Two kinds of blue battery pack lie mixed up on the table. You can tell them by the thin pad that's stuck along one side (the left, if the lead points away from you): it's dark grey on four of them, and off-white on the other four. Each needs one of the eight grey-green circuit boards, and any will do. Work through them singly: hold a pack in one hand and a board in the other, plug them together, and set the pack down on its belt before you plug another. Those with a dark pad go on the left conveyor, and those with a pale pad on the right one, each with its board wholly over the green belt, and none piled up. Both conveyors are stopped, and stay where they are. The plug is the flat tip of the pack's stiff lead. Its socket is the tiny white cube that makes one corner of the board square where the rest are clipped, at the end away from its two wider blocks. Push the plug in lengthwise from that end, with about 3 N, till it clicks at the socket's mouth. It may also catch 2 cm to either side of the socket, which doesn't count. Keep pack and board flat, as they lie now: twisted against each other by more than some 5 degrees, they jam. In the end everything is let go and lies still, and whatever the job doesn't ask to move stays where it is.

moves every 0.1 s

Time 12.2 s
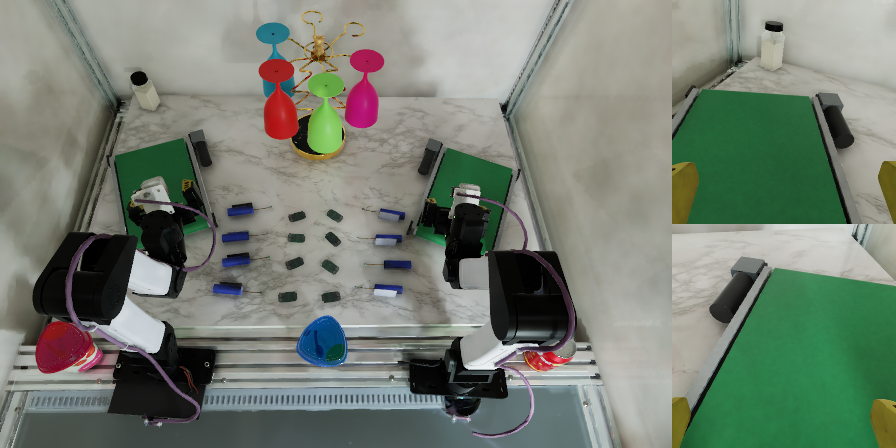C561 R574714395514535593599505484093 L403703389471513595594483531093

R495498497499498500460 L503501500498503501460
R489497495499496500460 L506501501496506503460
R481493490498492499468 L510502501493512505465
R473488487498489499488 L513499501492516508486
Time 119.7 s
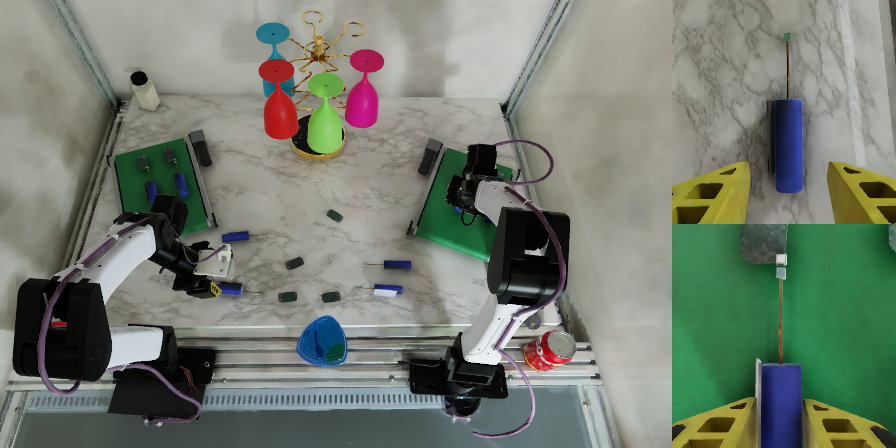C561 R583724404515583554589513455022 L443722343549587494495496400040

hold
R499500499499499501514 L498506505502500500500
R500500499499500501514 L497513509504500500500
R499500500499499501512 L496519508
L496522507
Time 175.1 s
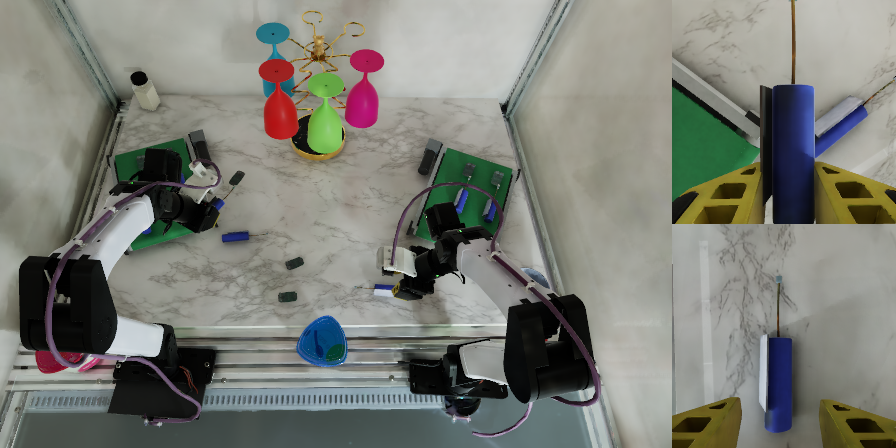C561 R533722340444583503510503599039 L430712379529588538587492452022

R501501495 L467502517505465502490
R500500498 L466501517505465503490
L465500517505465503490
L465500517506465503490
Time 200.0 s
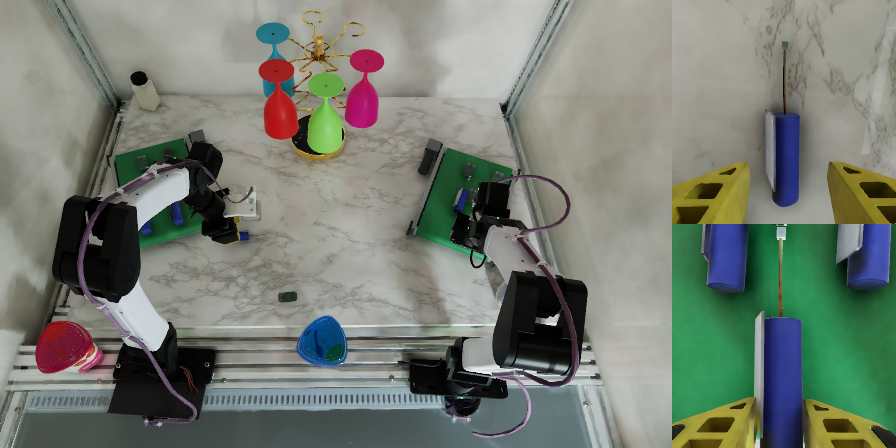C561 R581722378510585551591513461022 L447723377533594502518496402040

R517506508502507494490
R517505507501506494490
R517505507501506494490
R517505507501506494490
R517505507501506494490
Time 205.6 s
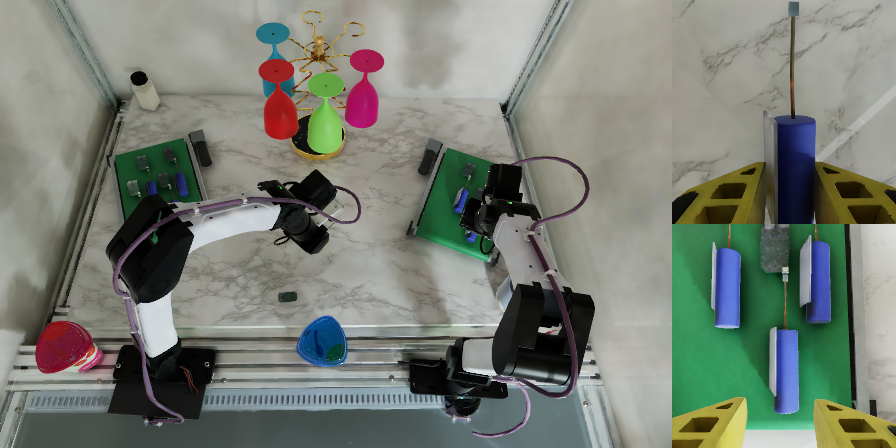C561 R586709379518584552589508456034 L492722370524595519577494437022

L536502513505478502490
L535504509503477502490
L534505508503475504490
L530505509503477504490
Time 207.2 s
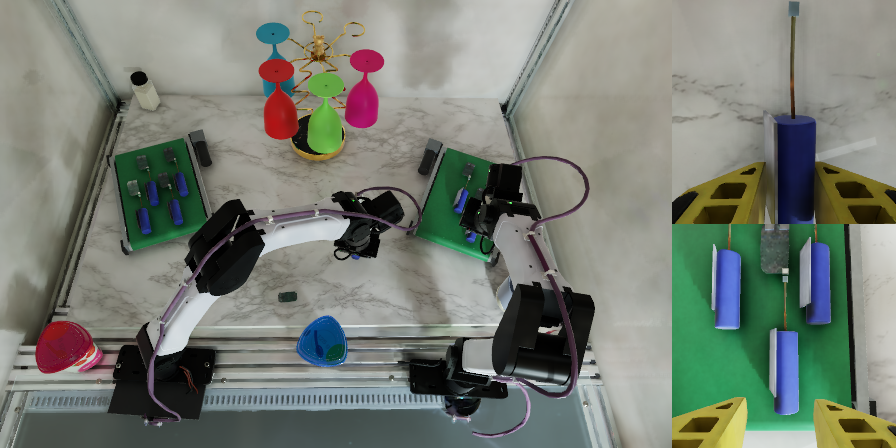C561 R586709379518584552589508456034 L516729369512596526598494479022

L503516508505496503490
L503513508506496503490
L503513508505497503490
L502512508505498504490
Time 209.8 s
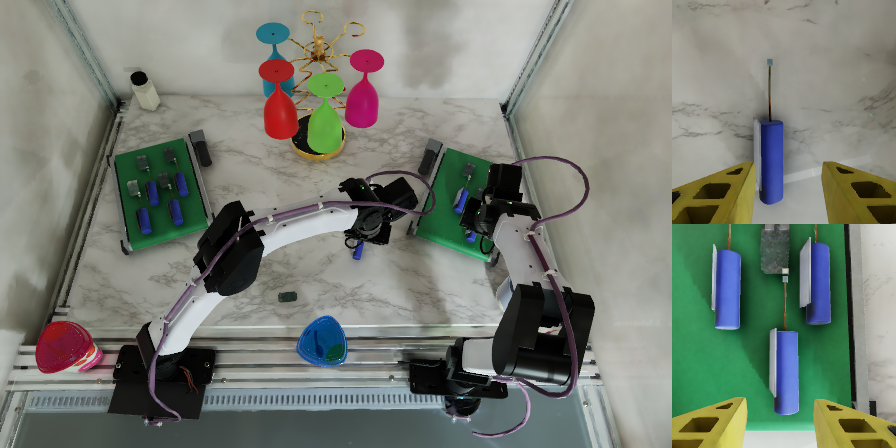C561 R586709379518584552589508456034 L520718373511593534598495482035

L477485484500508501508
L471490479503514498500
L475488480506519493500
L479487481508524489500
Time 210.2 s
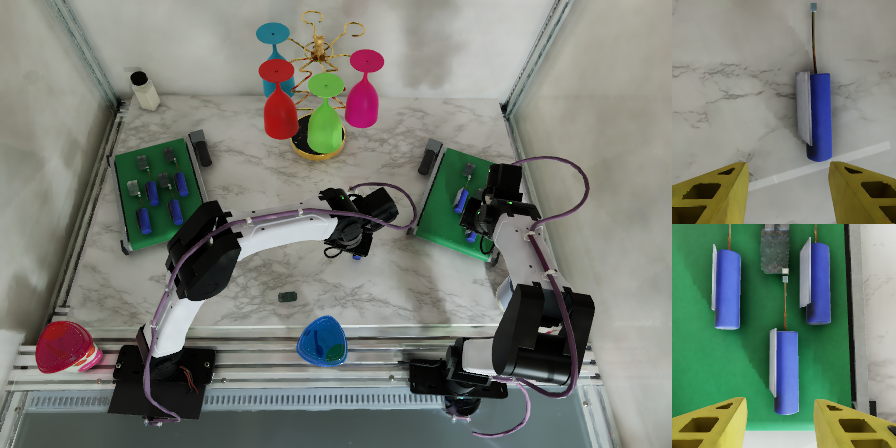C561 R586709379518584552589508456034 L509719367511594533596498473041

L485485483510526486500
R489500498499499500506 L486487484510528484500
R478500497499498500506 L487488484510529484500
R465500495 L489489485510528485500
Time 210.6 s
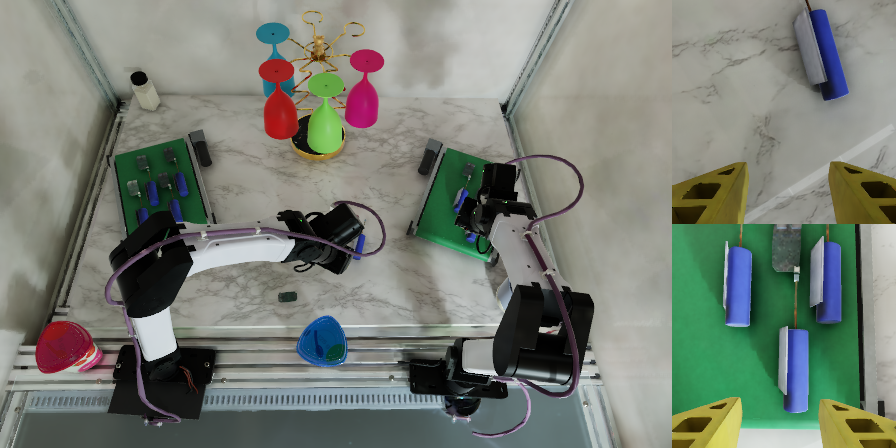C561 R582709380517583553591508458039 L501719359528590535586492450041

R458500491499498500500 L491488488510526485500
R462501488 L493488490509522486500
R463504484497501500500 L493488489508521487500
R464507481496502500500 L492489489508521488500
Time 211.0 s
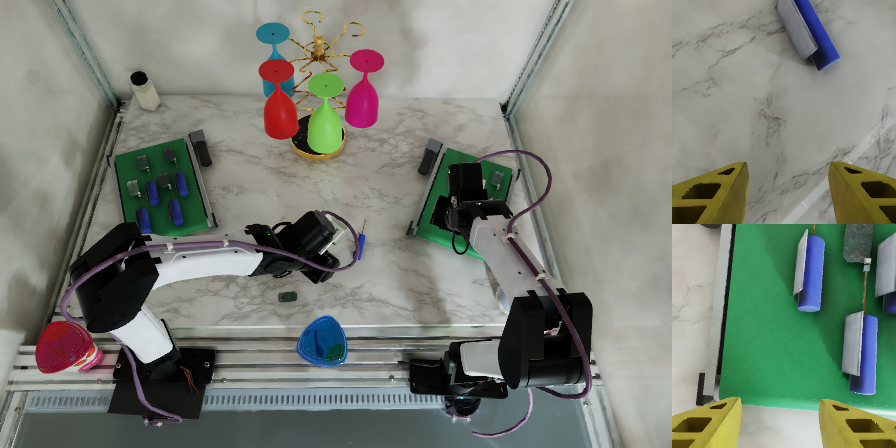C561 R569707381514582556593509464039 L497719357540585535576490436041

R462508480495501499500 L490490487508522488500
R462510480495501499500 L489491485508522488500
R464511482496502499500 L489491484508522488500
R465512483496502498500 L490491484508522488500
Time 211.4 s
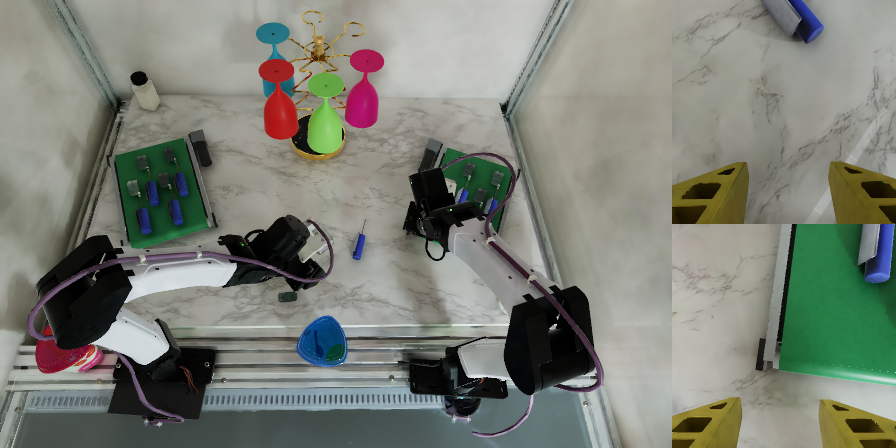C561 R551707377510581557595509469039 L491719353552579531563489423041

R465514485495502497500 L489491484508522488500
R464516486494502497500 L489492483508523488500
R465515487495502497500 L488492481508523488500
R466516487496502497500 L489493480508523487500
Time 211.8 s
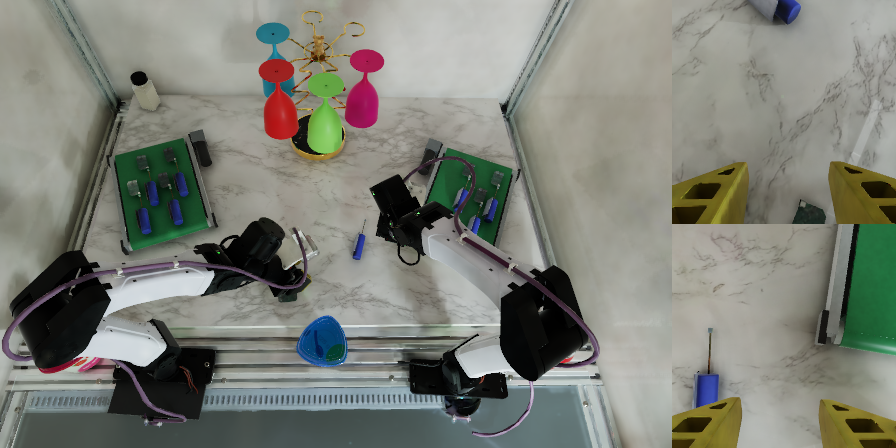C561 R536710375508582556596509473039 L486719349562574526549489414041

R467517487496501496500 L488493479509524487500
R470518488496501495500 L489494479508523488500
R481515490496502496500 L494493482507519490500
R488517491497503496500 L495497481507517490500
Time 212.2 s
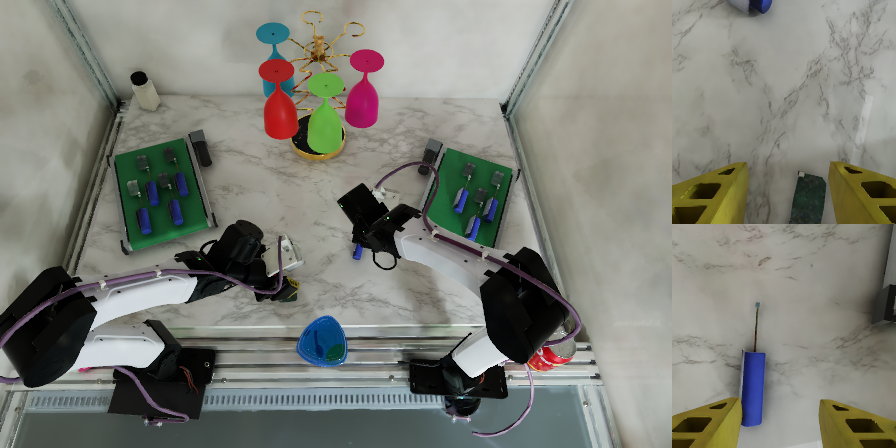C561 R525713373506583556597508476039 L482719346570569520536490407041

R493518492497504496500 L494503482506515491500
R493520493497503495500 L491507482505514492500
R492519495498503496500 L493504485505513492500
R493515497499502497500 L496500487505512491500
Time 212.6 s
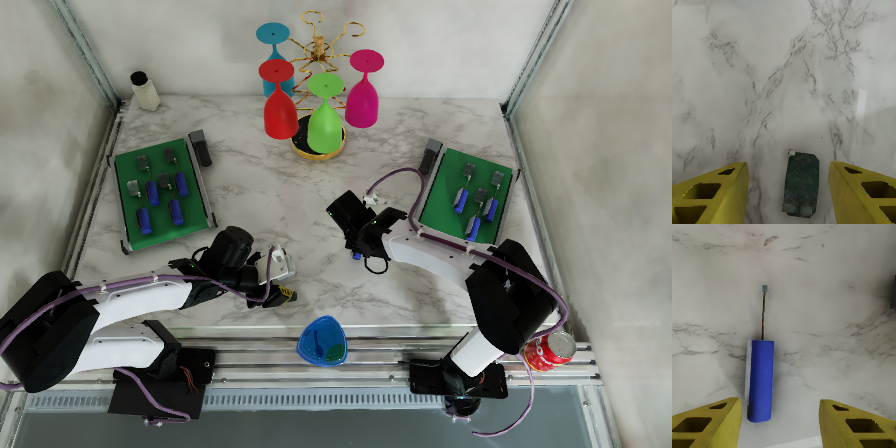C561 R521718371508584554597506476039 L478723343572567515528491404041

R494513497500502498500 L498499488505510492500
R495512498500502498500 L498498488505510492500
R496512497499502497500 L498499488504509493500
R497514497498502497500 L496499488504508493500
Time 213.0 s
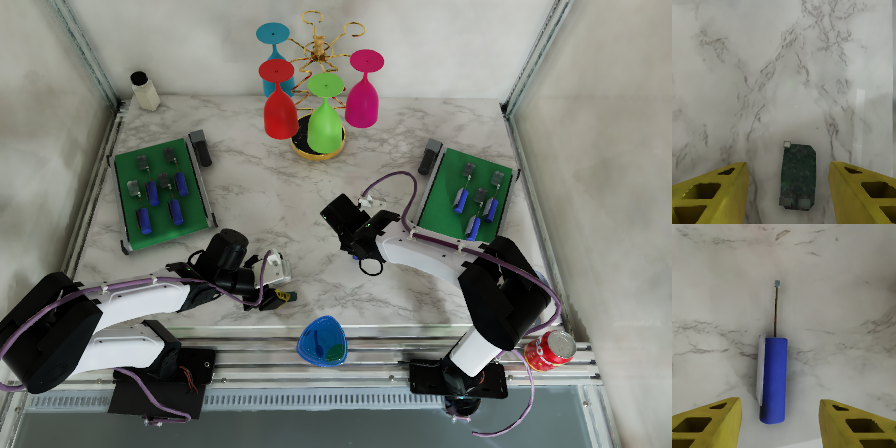C561 R519719371508584554597507476039 L477725342574566513524493403041

R497513497498502497500 L496500488503508493500
R499511497499502497500 L498498489503507493500
R500509497499501497500 L500496491503507494500
R502508497499501497500 L501495491503506494500
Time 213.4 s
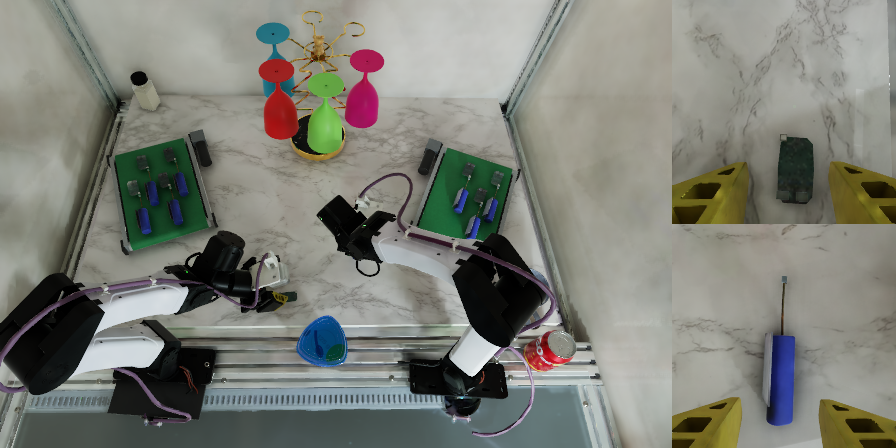C561 R518720371508584554597507475039 L477725341575564513522493403041

R503508496499501496500 L501496491502506494500
R503508496499502496500 L500496491502505495500
R504508496498502496500 L500496491501505495500
R504507496498501497500 L500497493501504496500
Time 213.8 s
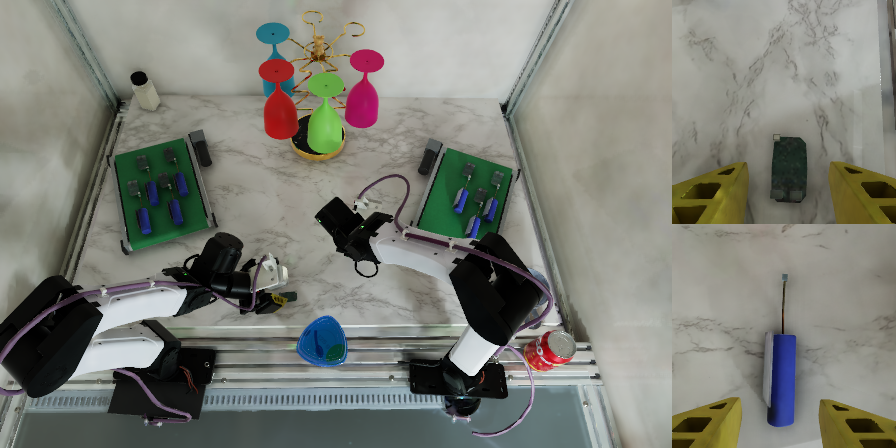C561 R517721371509583554597506475039 L477725340577563511519494402041

R504504497498501497500 L501497496501503497500
R503502497 L501498497
R503502497 L500499499
R503502497
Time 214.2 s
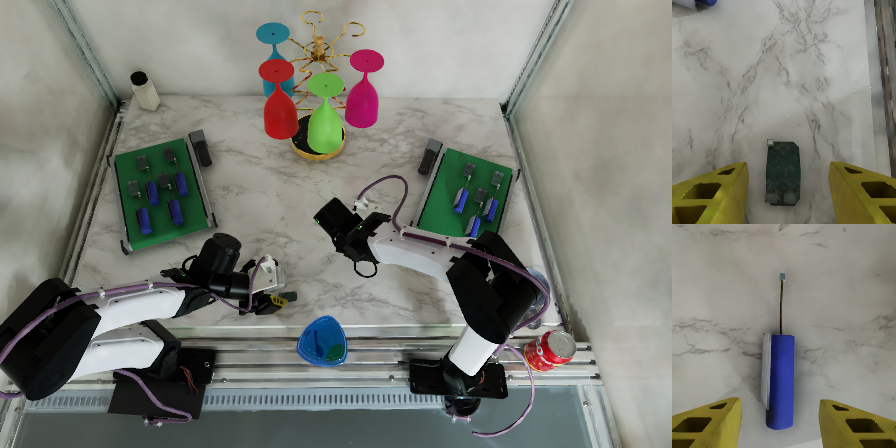C561 R518722371510583554596505474039 L477724339579560510517495402041

R502501498
R501501498
R501500499
hold
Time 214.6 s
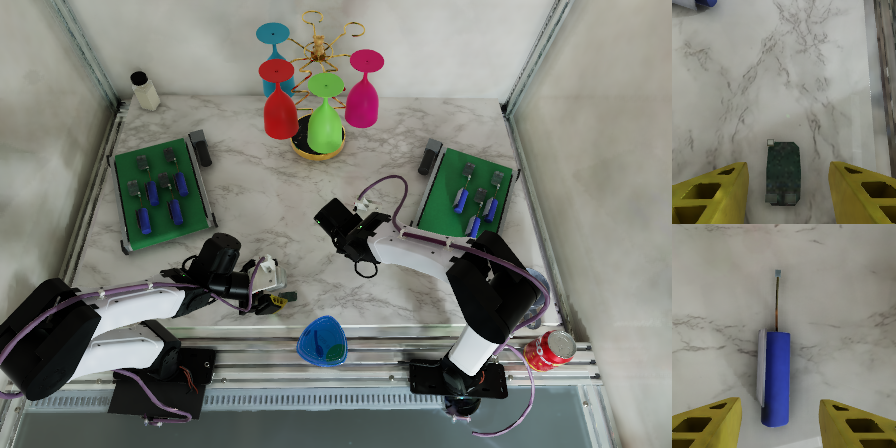C561 R518722370511584554596504474039 L477724339579560510516495402041

hold
hold
R495504501501501501500 L501504503502501499500
R490509502502502502500 L502507507504502497500
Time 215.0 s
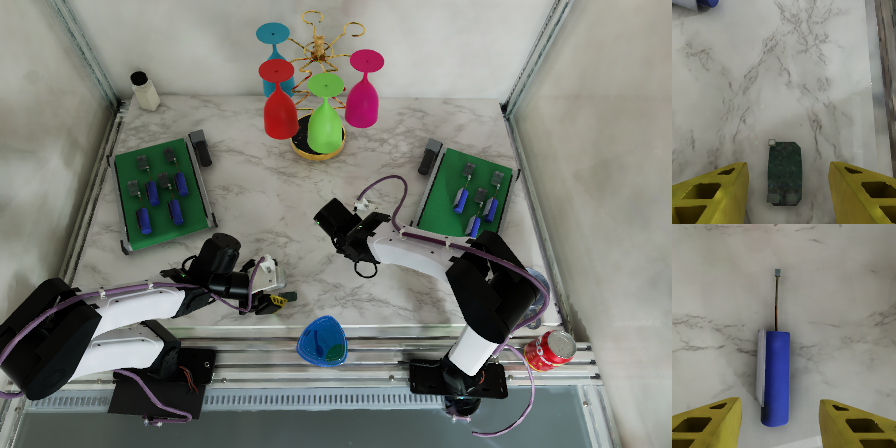C561 R518723370512584553596503474039 L477725339579560510517495401041

R490513503502501502500 L501513507504502497500
R492514504502501503500 L501516506503502498500
R494513506503501503500 L502515503502502498500
R496515504503501503500 L502514501501502499500
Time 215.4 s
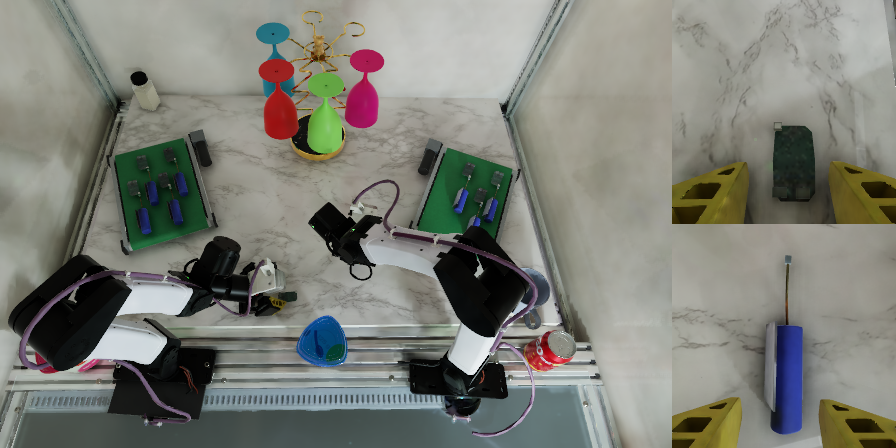C561 R516726370512584553596503473039 L476730340579560510516495401041

R499518502 L498515497498501501500
R502520499 L495516493495500504500
R503520498500500500500 L491520490493499506500
R503518498 L487524487491498509500
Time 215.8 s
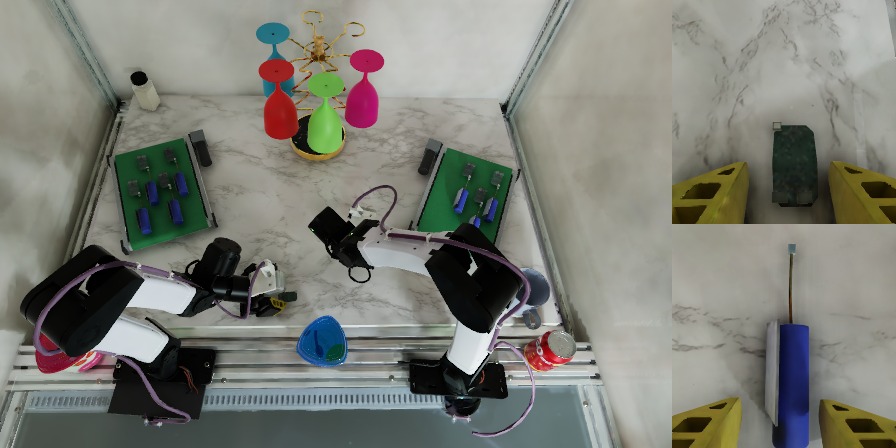C561 R516730371512584553596504473039 L476732340580559509515495401041

R505518496499500499500 L487524487491498509460
R509520492498500498500 L486525487491498510460
R510521490496500497500 L490517491494498507478
R511522490496500496500 L495509495496499505478
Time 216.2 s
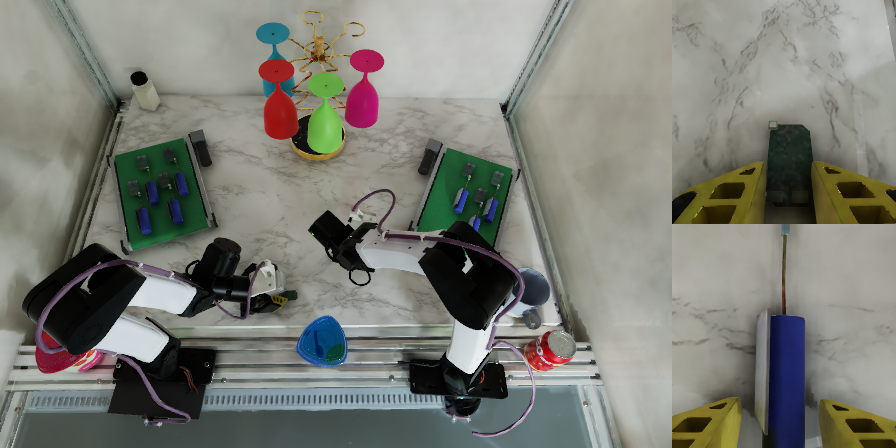C561 R517734370513584552596502473039 L477732340581558509515495401023

R509519491497500497461 L496500496497498504478
R509519491496500497461 L498490498498497502490
R508513492497500498479 L498479498498497502490
R507509494498500499479 L498472499497497502490
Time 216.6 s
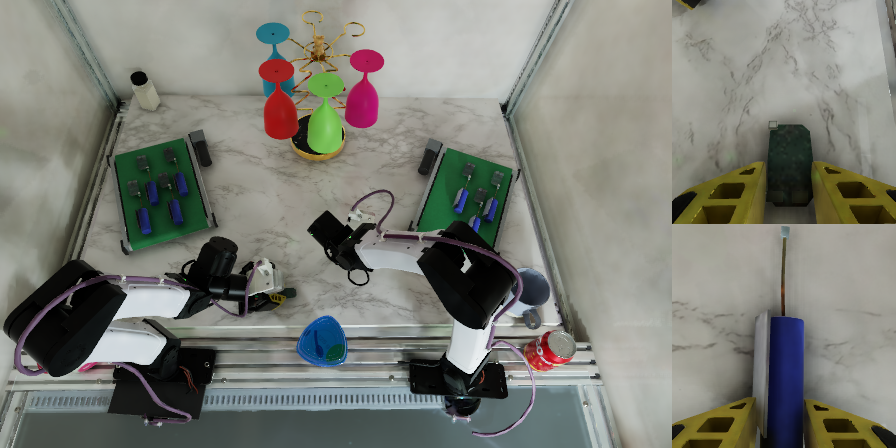C561 R516734371513583554596503473022 L476727340581557512515498401023

R505494496499500500479 L500478501495496504490
R503480498500500501490 L503485504494496504490
R502479498 L502496502494497505490
R501465499501498502490 L504498501494498504490
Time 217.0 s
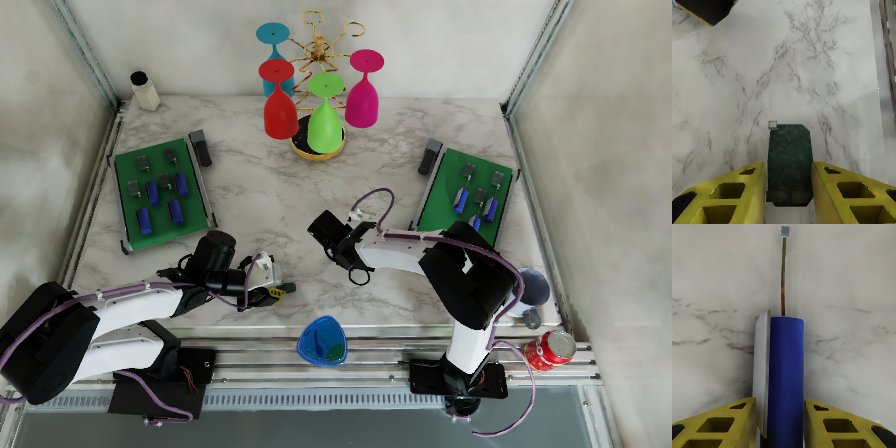C561 R517732370514584552596500473022 L476723341580558512517497402023

R499452501502497504490 L506494504496498503490
R499447502502496504490 L508490507497498502490
R501460502502492503490 L510488508498497502490
R505478500500489502490 L510488508498497502490
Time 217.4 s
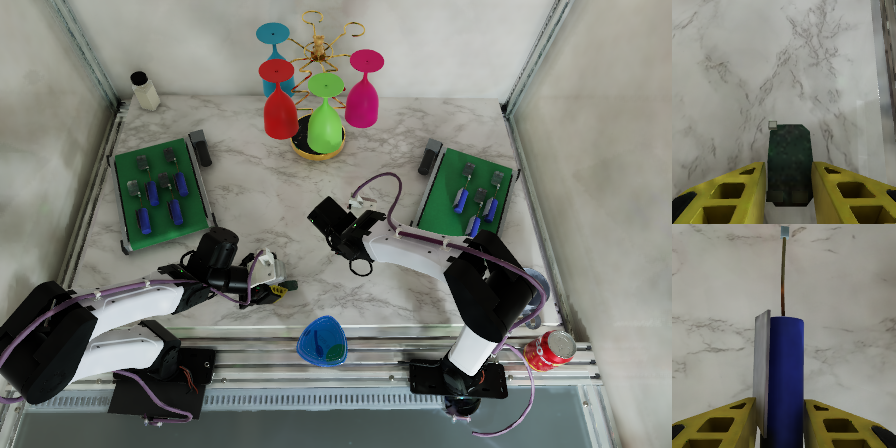C561 R515719371510583556597504477022 L478720342580558512518496402023

R510492498498482500490 L511489508497497502490
R513498499498478501490 L511489511497497502490
R514499501499474502490 L513491511497497502490
R508496505501471504490 L513492511497497502490
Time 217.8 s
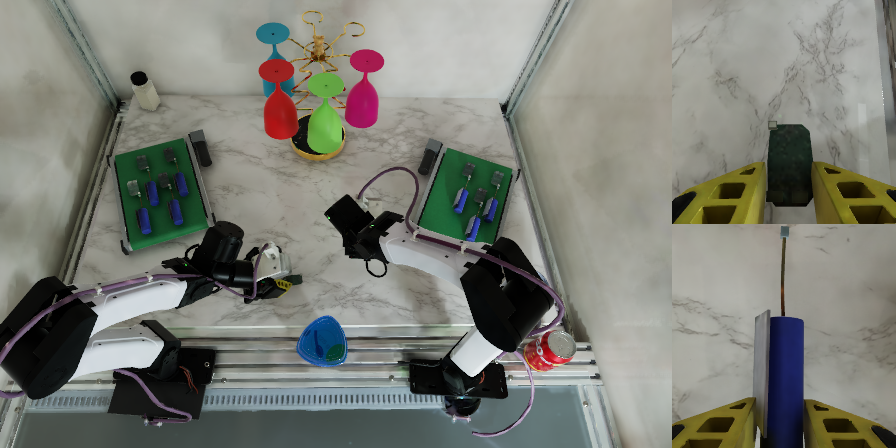C561 R521721370504585552600499493022 L480718344580559513519496402023

R503493508503468506490 L514493511498497502490
R501493508504467506490 L514493512498496502490
R500493508504466507490 L515493514498496501490
R498492508504465507490 L515493515499496501490
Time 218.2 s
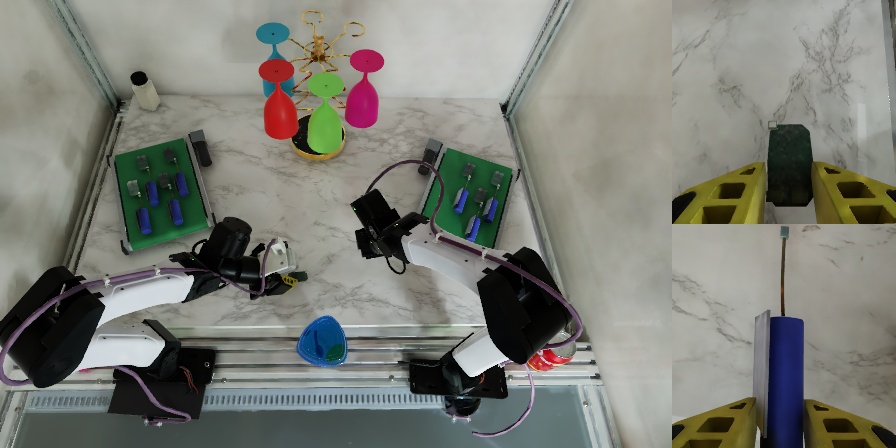C561 R524721371490586549598500519022 L483718346579560513520494402023

R498492508504465507490 L516493516500496500490
R498491507505464507490 L518491516501496500490
R498491505505464508490 L519490517501496499490
R497491504506464508490 L520490519501496498490
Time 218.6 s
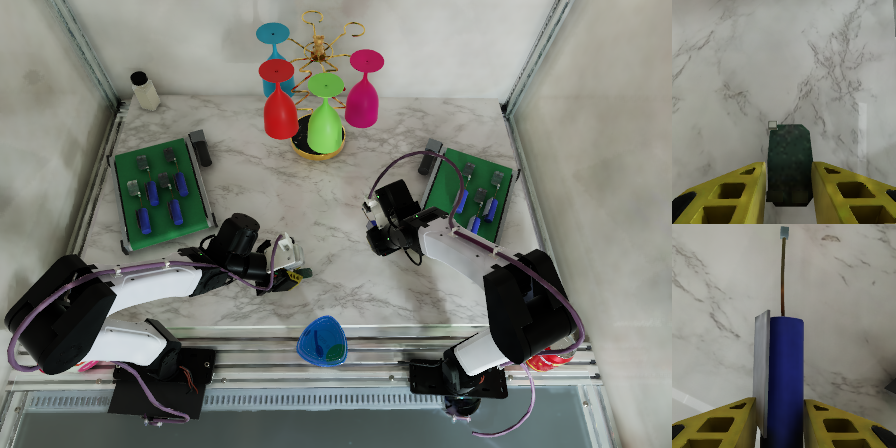C561 R527722372477587543589501545022 L485718349578561513522493403023

R497490504506464508490 L519490519502496498490
R497490503506463508490 L519491519502497498490
R498491503505463508490 L520490518502497498490
R498492502504463508490 L521490519502497498490
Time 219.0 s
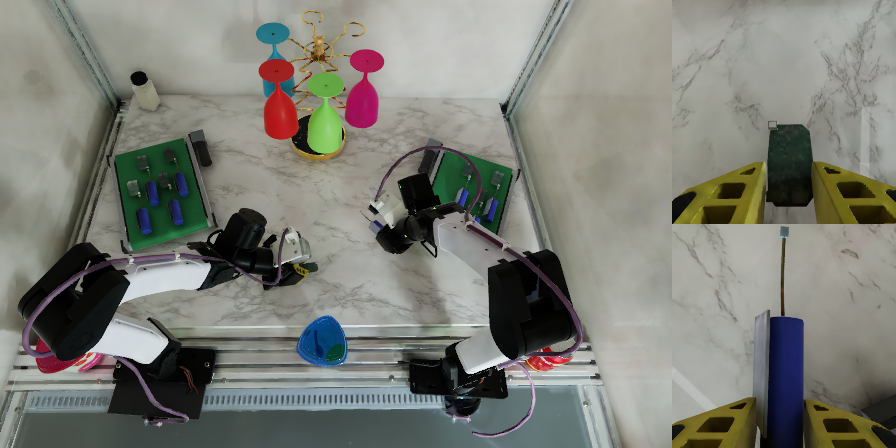C561 R530722372466586537575502566022 L488718352578561514523493403023

R497492503503464508490 L521490518502496498490
R497492502503464508490 L521490518502496498490
R498492501503464508490 L520490518502496498490
R499492499502464509490 L520491518502496499490
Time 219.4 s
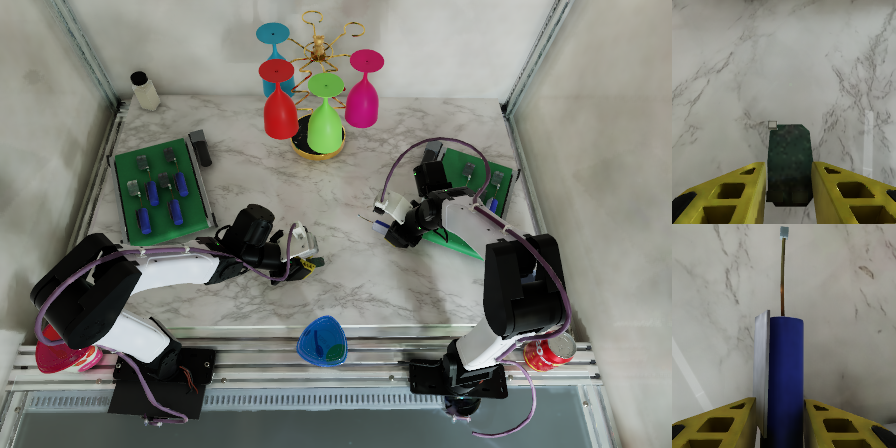C561 R533722373456587525553503585022 L491718355578561516525493403023

R500492498502464509490 L521491518502496499490
R501493496501465509490 L521492517501496499490
R501493495501465509490 L521492517501496498490
R501493493500466509490 L520492517501496498490
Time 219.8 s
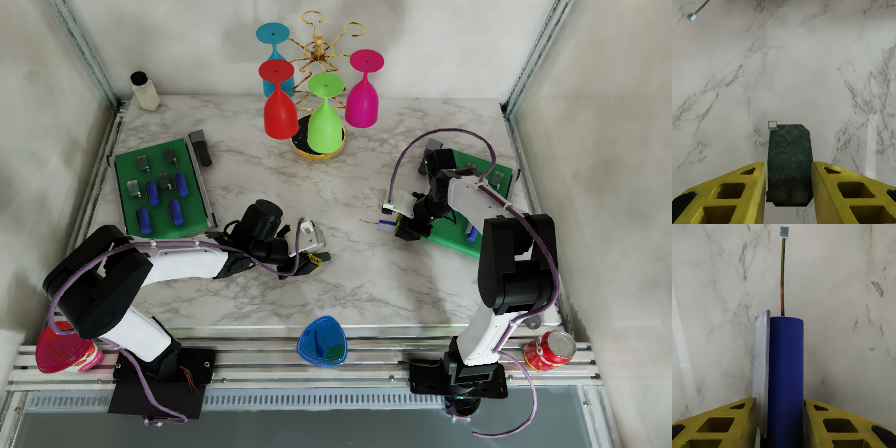C561 R537722375451587509521502598022 L495718358577561517527493404023

R502493492500467510490 L521492516502497498490
R502493491499467510490 L522492516502497498490
R494493488498473510490 L521492513502497498490
R486493486498480510490 L518492511502497499490
